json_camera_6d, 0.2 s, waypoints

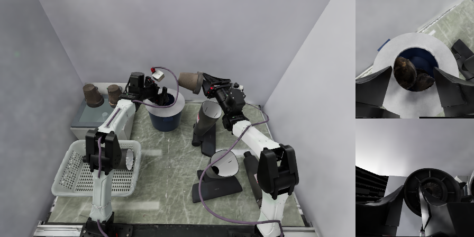R 121 -184 783, -36 -85 39, -25 49 83, 31. L -86 -125 928, 62 -28 74, 74 52 -43, 87. Camera 867, 2 -63 -78
{"right": {"position": [0.121, -0.184, 0.783], "rotation": [0.898, -0.204, 0.391, -0.251, 0.493, 0.833], "gripper": 0.031}, "left": {"position": [-0.086, -0.125, 0.928], "rotation": [0.264, -0.809, -0.525, 0.742, 0.518, -0.426], "gripper": 0.087}}

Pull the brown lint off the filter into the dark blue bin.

{"right": {"position": [0.119, -0.183, 0.783], "rotation": [0.896, -0.218, 0.387, -0.241, 0.494, 0.835], "gripper": 0.000}, "left": {"position": [-0.083, -0.134, 0.914], "rotation": [0.259, -0.786, -0.562, 0.735, 0.538, -0.413], "gripper": 0.087}}
